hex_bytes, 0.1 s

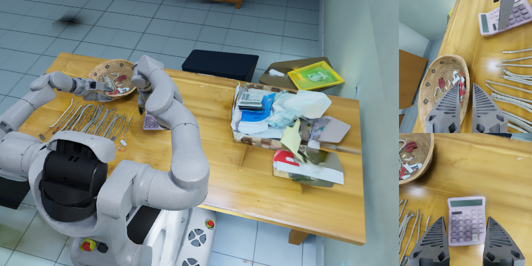R -221 1105 950, 1 97 25, 100 -1 -3, 120. L -453 1093 1062, 42 76 50, 1 54 -84, 35. Camera 1150, 0 80 60, 100 1 0

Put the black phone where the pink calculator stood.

7ED8157D77FF80A8110007F78057D77F97FA803B29
